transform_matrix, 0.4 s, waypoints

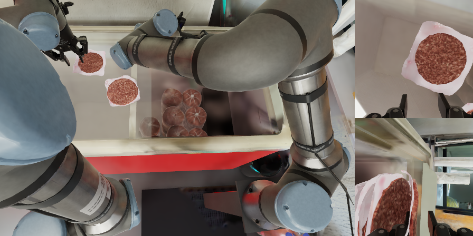R 611 -210 40, 8 -94 -34, 3 -34 94, 25. L 537 316 81, -1 1 -100, 25 -97 -1, 45. Camera 56 41 722, 35 -10 -93, -10 -99 7
right matrix: 0.996 0.028 0.081 0.611 0.086 -0.341 -0.936 -0.210 0.001 0.940 -0.342 0.040; gripper: 0.025
left matrix: 0.969 0.247 -0.006 0.537 0.247 -0.969 0.014 0.316 -0.002 -0.015 -1.000 0.081; gripper: 0.045

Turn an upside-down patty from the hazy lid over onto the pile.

right matrix: 0.996 0.047 0.070 0.610 0.084 -0.535 -0.841 -0.192 -0.002 0.844 -0.537 0.032; gripper: 0.026
left matrix: 0.969 0.247 -0.006 0.537 0.247 -0.969 0.015 0.316 -0.002 -0.016 -1.000 0.081; gripper: 0.044
